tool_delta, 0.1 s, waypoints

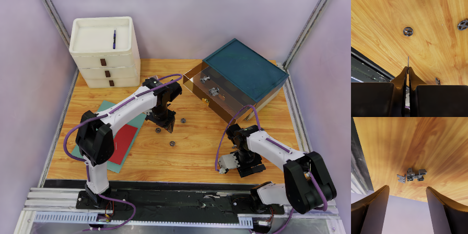R 325 918 311, 27 96 -9, -23 16 96, 61. L -35 830 427, 0 100 1, 53 -1 85, 0. Camera 957, -1 86 51, 100 1 0

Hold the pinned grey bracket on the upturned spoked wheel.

R508506516498501502501 L500500500500499500501
